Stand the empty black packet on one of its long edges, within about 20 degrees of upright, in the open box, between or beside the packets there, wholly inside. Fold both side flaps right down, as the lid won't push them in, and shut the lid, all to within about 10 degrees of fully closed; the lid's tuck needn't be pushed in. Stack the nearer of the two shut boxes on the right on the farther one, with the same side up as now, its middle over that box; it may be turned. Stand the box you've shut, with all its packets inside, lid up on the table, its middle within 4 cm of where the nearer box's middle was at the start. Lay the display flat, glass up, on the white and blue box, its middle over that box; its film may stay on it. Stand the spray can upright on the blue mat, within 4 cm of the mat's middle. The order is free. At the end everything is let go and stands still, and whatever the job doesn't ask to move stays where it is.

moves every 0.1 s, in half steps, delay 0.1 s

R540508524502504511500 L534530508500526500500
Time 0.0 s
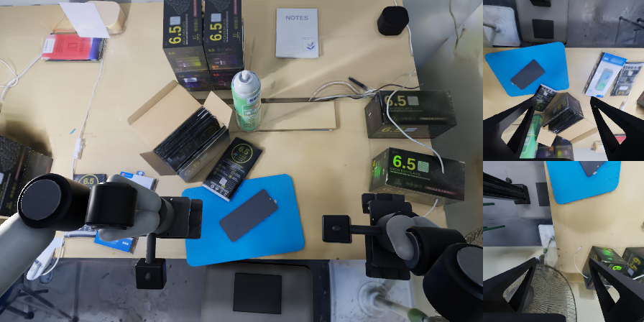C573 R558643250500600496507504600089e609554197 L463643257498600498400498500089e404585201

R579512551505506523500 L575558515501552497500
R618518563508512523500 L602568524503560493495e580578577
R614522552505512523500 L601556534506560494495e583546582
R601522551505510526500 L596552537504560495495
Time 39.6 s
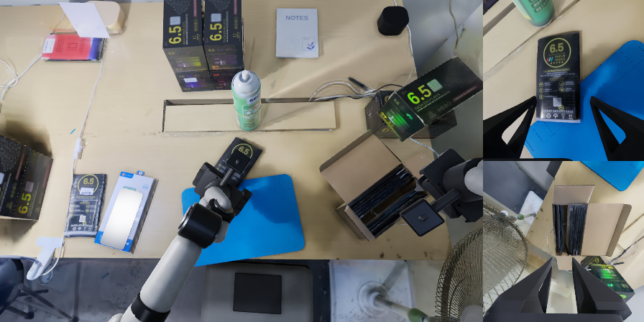C573 R584638269501600499442502581031e605541196 L488683288516586548583515446089e445631193

hold
hold
hold
hold
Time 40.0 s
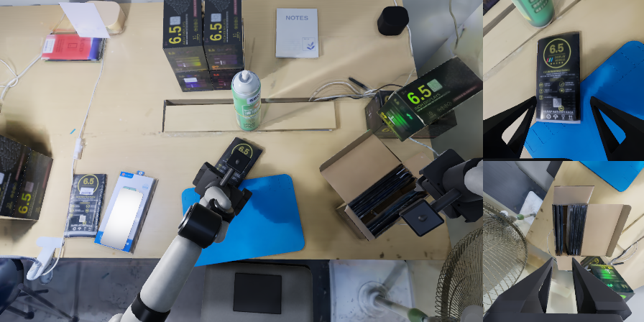C573 R584638269501600499442501581031e605541196 L488683288517586548583515446089e445631193

hold
L498506497
L494510494
L493514493
L489518491499498498500
L488512496
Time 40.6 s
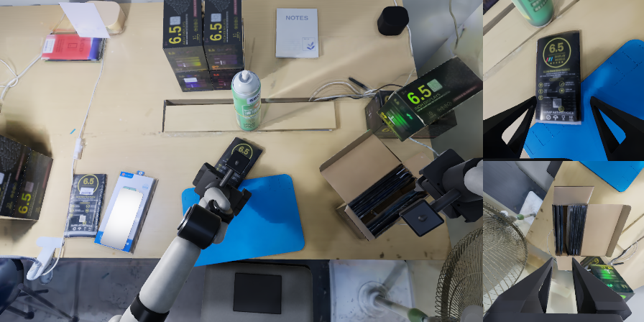C573 R584638269501600499442501581031e605541196 L487684288517585549583515445089e444631192

L486508500
L486504504
L487502506
L487502506
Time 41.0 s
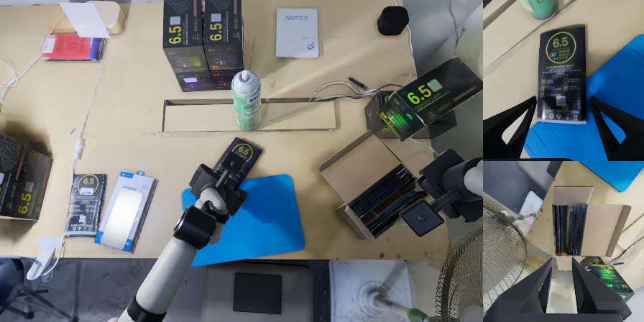C573 R584638269501600499442501581031e605541196 L485686288517585549583514446089e443631192

L488500508498500497500
L492504506493500490500
L495508503490500485500
L497510499489500483500
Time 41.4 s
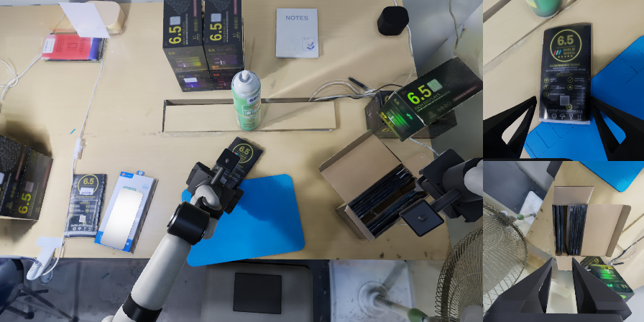C573 R584638269501600499442501581031e605541196 L483687289521586546584509446089e442630192

L499510498489500483500
L499510498492500488500
L498510501497500495500
L500506500499500498481
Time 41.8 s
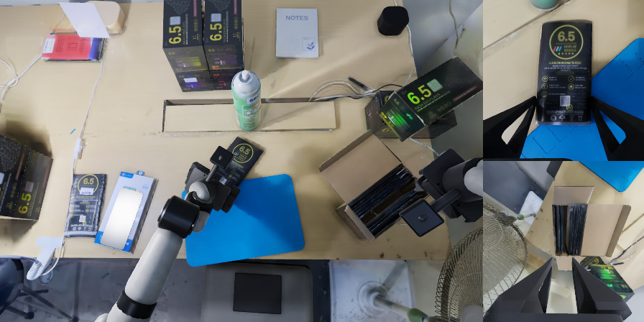C573 R584638269501600499442501581031e605541196 L483688289529586541584498446089e442630193

L498506501499500498481
L496506501500500500487
L496506501500500500487
L496506501500498500487
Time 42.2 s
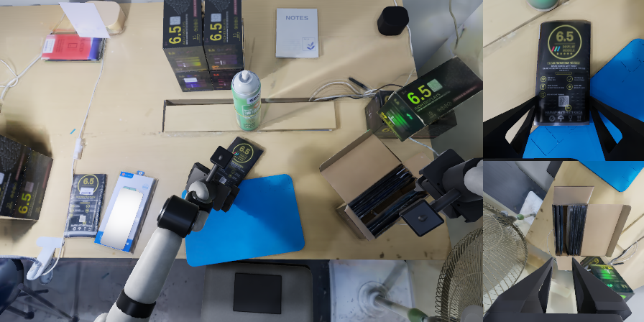C573 R584638269501600499442501581032e605541196 L483689289530586541584497445083e441630193

L496506501
L494504502
L494504502
L494504502
L494504502
L494504502
L494504502
L494504502
L495478496
L493452490
L502436489508504504490
L509442492513508508490
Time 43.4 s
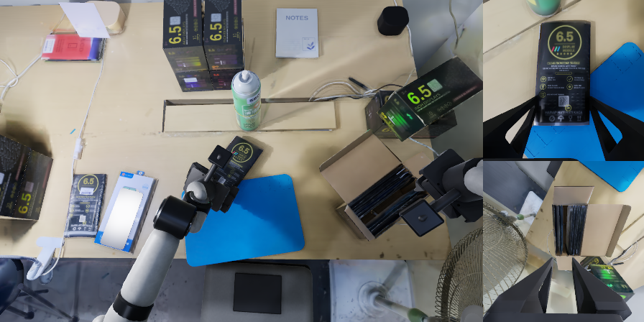C573 R584638269501600499442501581032e605541196 L483683288530586542584497445083e440630192

L519454492525514517490
L529460493537520523490
L537460497543524525490
L533458502546524527490
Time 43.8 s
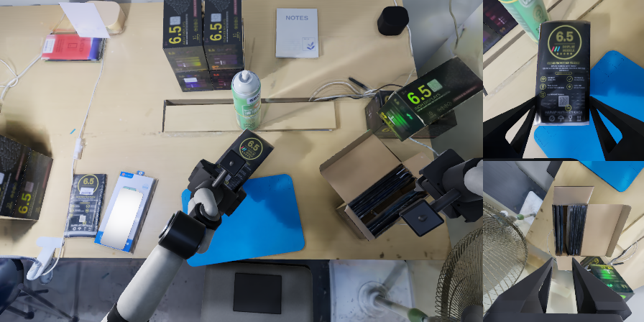C573 R584638269501600499442501581032e605541196 L488673287526579555576518438083e436628190

L533456507549524527490
L535454506549526527490
R463482513 L536450507549526527490
R428462526 L534452508549524527490
